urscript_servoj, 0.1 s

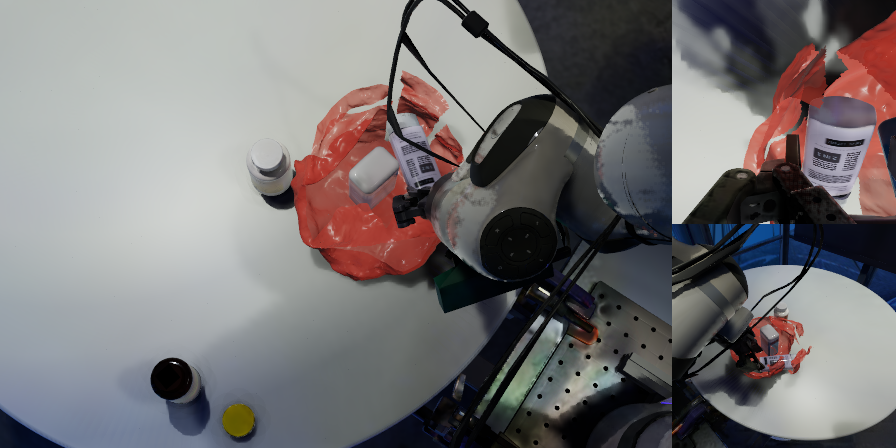R joints -22 9 -4 -151 -119 174 131, 397 -147 64, 34 -28 -90, 62 78 -1, 56. Camera 314 199 1184, 14 -21 -97, -83 -56 0
servoj([-0.3918, 0.1524, -0.0765, -2.6307, -2.0749, 3.0436, 2.2815])
rq_move(93)

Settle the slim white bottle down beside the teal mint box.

servoj([-0.4207, 0.2373, -0.0463, -2.5684, -2.1644, 3.0555, 2.3699])
rq_move(94)
